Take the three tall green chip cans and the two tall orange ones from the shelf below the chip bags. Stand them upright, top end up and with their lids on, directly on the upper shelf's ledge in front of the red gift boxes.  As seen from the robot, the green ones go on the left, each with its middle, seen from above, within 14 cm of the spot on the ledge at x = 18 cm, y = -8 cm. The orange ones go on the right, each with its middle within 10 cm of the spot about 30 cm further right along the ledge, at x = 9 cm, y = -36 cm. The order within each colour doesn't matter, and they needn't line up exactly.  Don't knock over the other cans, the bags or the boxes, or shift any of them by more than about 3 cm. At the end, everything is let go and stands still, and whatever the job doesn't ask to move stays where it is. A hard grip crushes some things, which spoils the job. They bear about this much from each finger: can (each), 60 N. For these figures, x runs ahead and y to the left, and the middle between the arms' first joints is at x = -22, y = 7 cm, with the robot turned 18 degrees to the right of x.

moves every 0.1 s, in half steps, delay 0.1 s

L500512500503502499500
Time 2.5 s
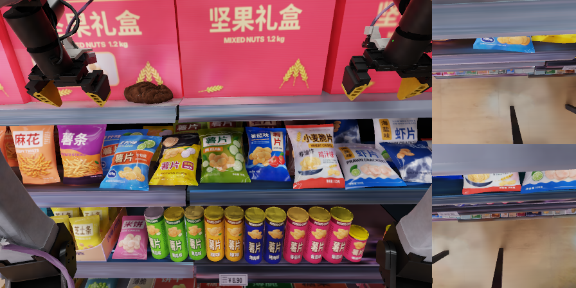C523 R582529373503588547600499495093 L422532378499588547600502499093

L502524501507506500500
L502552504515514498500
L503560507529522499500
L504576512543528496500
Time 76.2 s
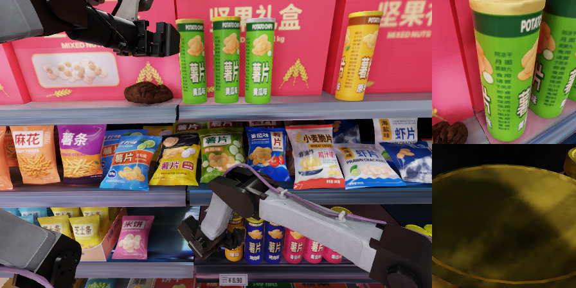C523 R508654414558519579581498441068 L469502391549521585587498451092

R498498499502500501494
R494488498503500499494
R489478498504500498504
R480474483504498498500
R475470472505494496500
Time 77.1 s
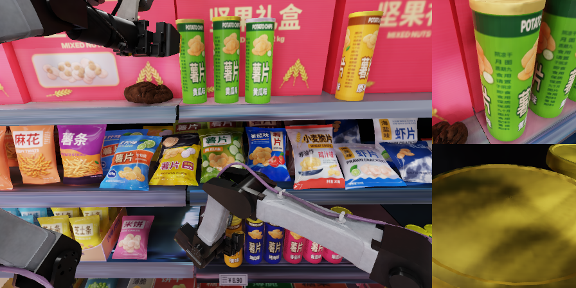C523 R505654403553518583585494447068 L469502391549521585587498451092

R448464425504478509500
R460460439505480510500
R470456455507480512500
R471454463507478512500
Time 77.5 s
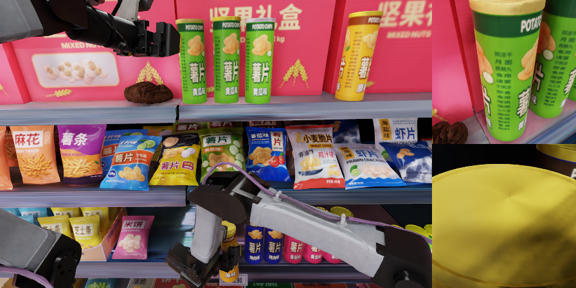C523 R501653391543520588590492457068 L469502391549521585587498451092

R467452470507476512500
R462448474509474513500
R463442476508472514500
R464434475508470514500
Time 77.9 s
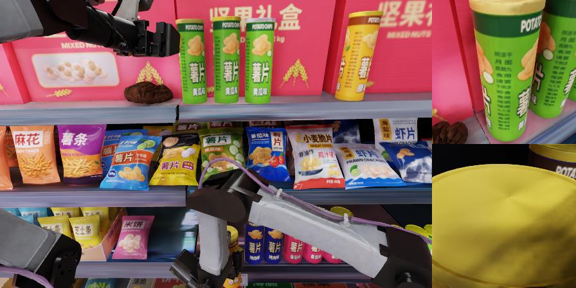C523 R502652385533521592594491468068 L469502391549521585587498451092

R468422472508468514500
R466412471508466517500
R473392476510468518500
R477378481510472518500
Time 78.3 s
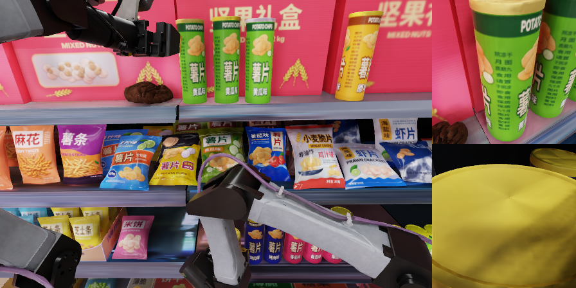C523 R504645379520522595598489481068 L469502391549521585587498451092

R488346490510478518500
R495324497510482518500
R506308502512486519500
R516308505511490516500
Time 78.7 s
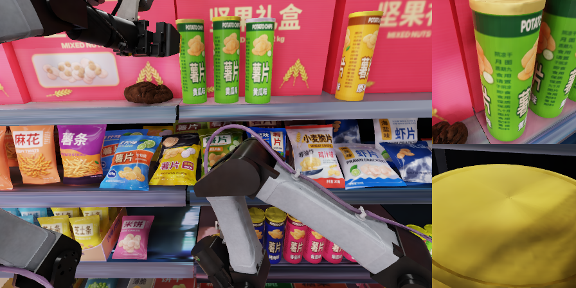C523 R507623377512521597599492489068 L469502391549521585587498451092

R527314503509490513500
R537320505506492509500
R542328501502492504500
R543338499501490498500
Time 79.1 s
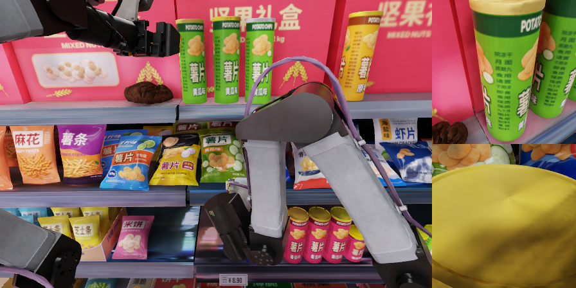C523 R512593378510516598599501490068 L469502391549521585587498451092

R545350496500490493500
R548364492496490488500
R548374492494488484500
R546380491492488483500
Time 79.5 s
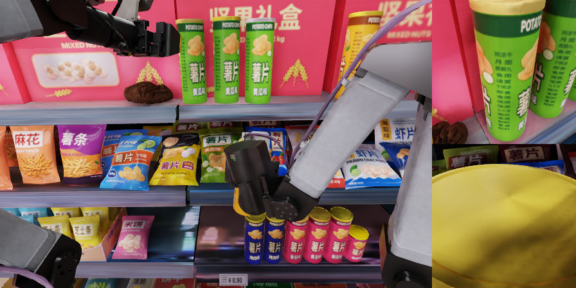C523 R520566378509513599599505490068 L469502391549521585587498451092

R541374495494488484500
R534360498496486488500
R534350498496486491500
R537348498496486491500
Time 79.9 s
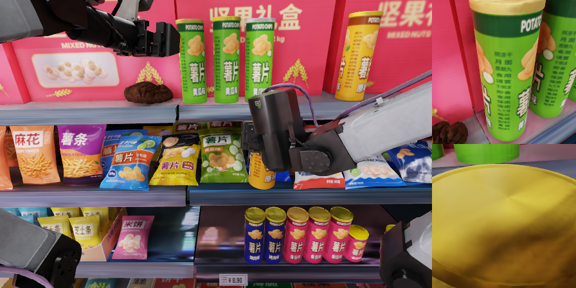C523 R528543379509513599600502490068 L469502391549521585587498451092

R537348495496486491500
R535350494496484491500
R536348492497484493500
R536344492499484494500
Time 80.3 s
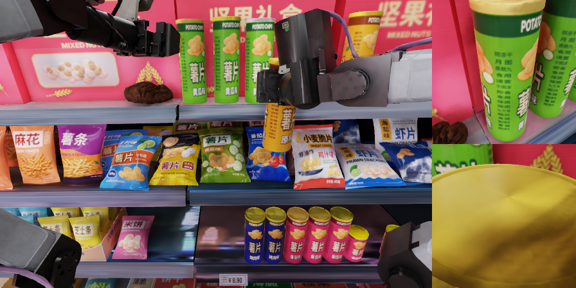C523 R535518379509514599600500491068 L469502391549521585587498451092

R542346498502484497500
R542350508502482497500
R540380535500482496500
R533404556499480494500
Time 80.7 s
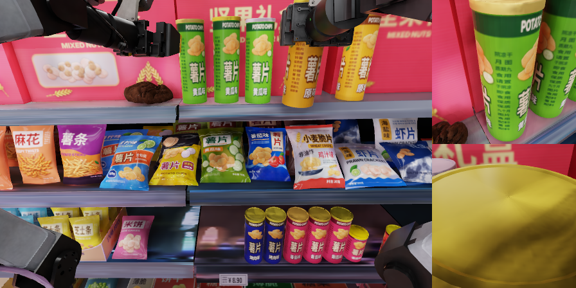C523 R547492382511513599599501488068 L469502391549521585587498451092

R527440581499476494500
R521458597502474497500
R512472600507472500500
R503472596512472503500
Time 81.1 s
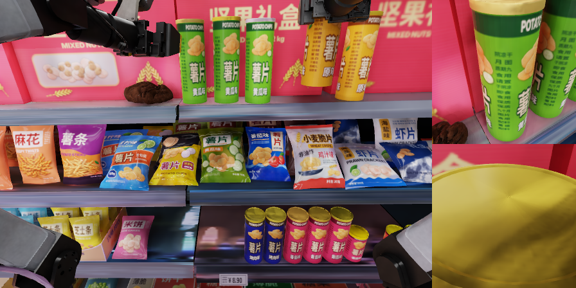C523 R559490397514522597599497486068 L469502391549521585587498451092

R495470582518472505500
R493458574526474504500
R488458552533478504500
R484464540536480504500
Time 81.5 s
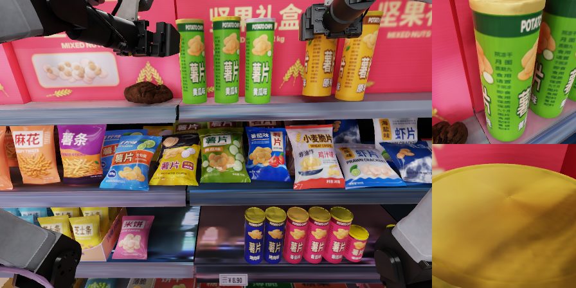C523 R563498409509529595600498491068 L469502391549521585587498451092

R481476523534482503500
R481484514529484502500
R483478501525486502500
R483492496516488501500
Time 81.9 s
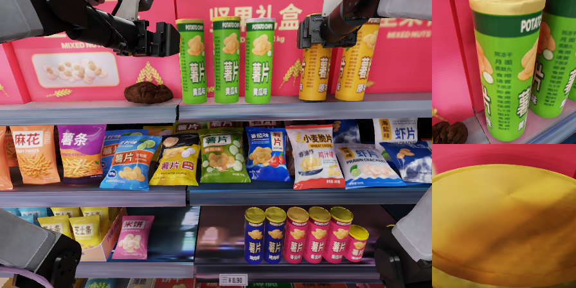C523 R562501412507524597600499493068 L469502391549521585587498451092

R483500496509488501500
R483510496504488500500
R482510498504488500500
R482508498504488500500
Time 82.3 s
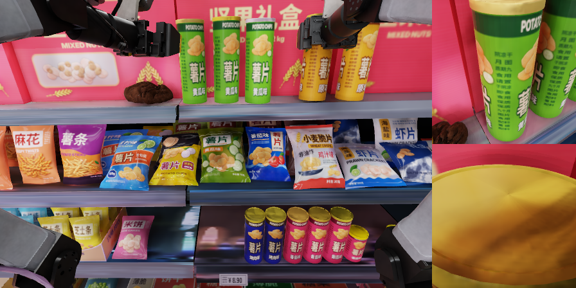C523 R562501412507522597600500493068 L469502391549521585587498451092

R484508499502488501500
R483508501502488501500
R481508500502488501500
R481508500502488501500
R483508501502488501500
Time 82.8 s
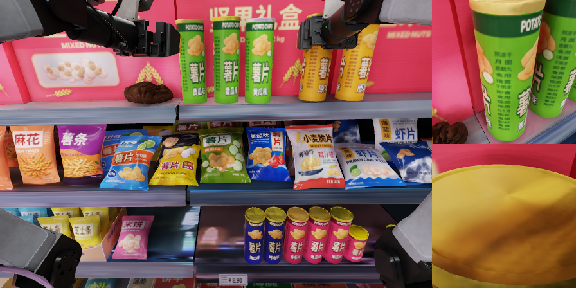C523 R562501411506521598600499494068 L469502391549521585587498451092

R485508502502488501500
R486508503499490502500
R487506501499494502500
R490506501
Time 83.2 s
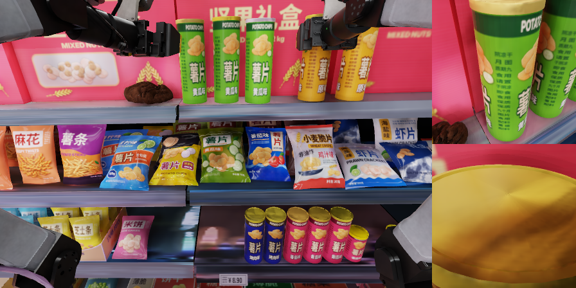C523 R562501412503520598600499497068 L469502391549521585587498451092

R492508502
R496508502
R497506501
R497506501
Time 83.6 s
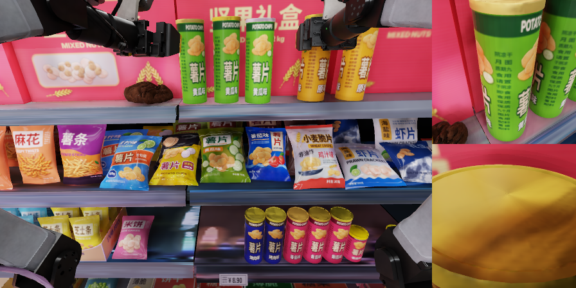C523 R561501412502520598600499498068 L469502391549521585587498451092

R497506501
R499506502
R500506500
R497506501
R497506501
R500506500
R500506500
R498506499
R500506500
R497506501
R500506500497500501526
R500504500497500501526
R503492499501502498517
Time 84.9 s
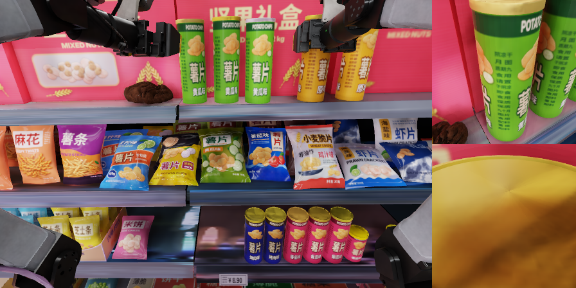C523 R560506411500525597600501500092 L469502391549521585587498451092

R507468500509504496500
R509460489514504497500
R508458477514504497500
R508460458514504497500
R507458440515504495500
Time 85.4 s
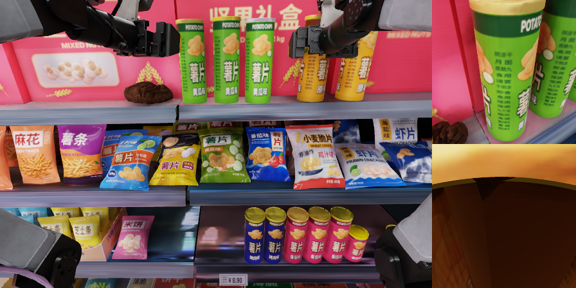C523 R560508410500527596600502500093 L469502391549521585587498451092

R508454420515504495500
R510446407517506496500
R511448398517506496500
R514452395515508495500
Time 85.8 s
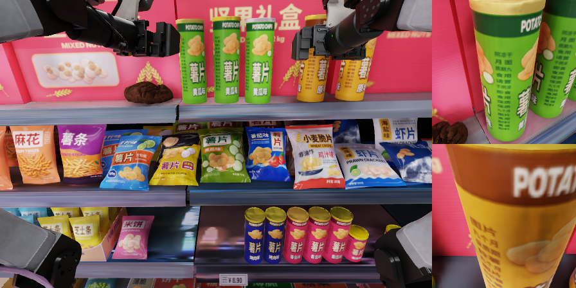C523 R558507398496527596600502503093 L469502391549521585587498451092

R519460415513510494500
R523466434513512494500
R524472463510514495500
R522472481510514495500
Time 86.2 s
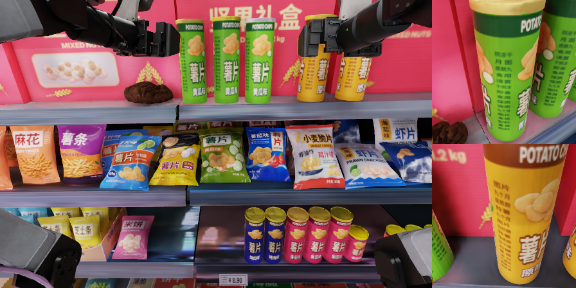C523 R558505387495526597600502504093 L469502391549521585587498451092

R521468490512514496500
R523464491515512495500
R521462492515512495500
R521460492515512495500
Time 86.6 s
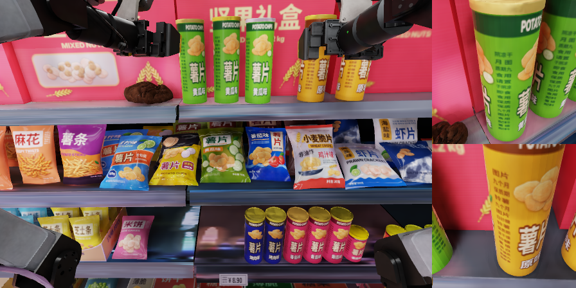C523 R558506386497527596600502503093 L469502391549521585587498451092

R520460491515510495500
R514462492514508497500
R508466495513504499500
R503472499511502498500
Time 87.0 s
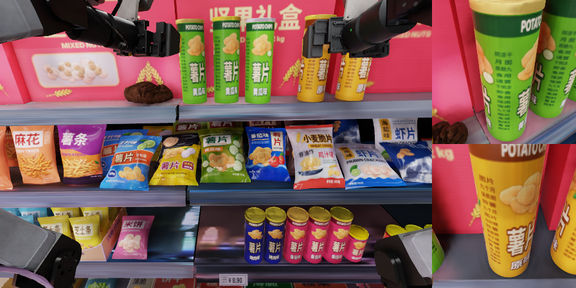C523 R561504385502524597600501498093 L469502391549521585587498451092

R499478502507500497500
R497484501
R498488499
R499496502
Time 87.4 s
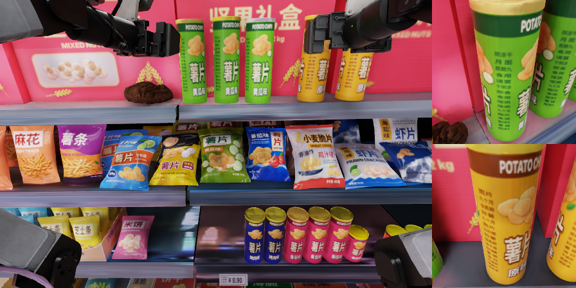C523 R561501385502520598600500498093 L469502391549521585587498451092

hold
hold
hold
hold
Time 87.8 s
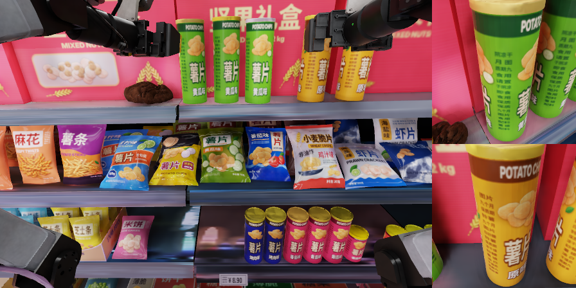C523 R561501385502520598600499498093 L469502391549521585587498451092

hold
hold
hold
hold
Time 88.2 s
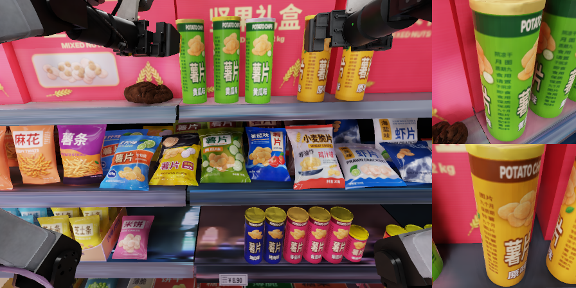C523 R561501385502520598600499498093 L469502391549521585587498451092

hold
hold
hold
hold
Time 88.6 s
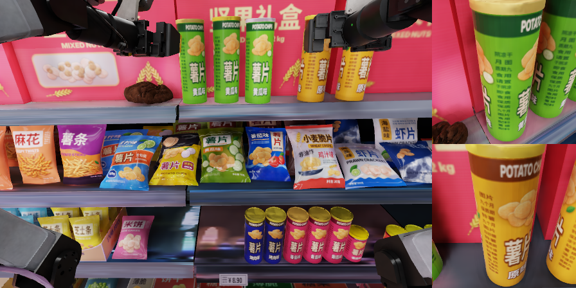C523 R561501385502521598600499498093 L469502391549521585587498451092

done
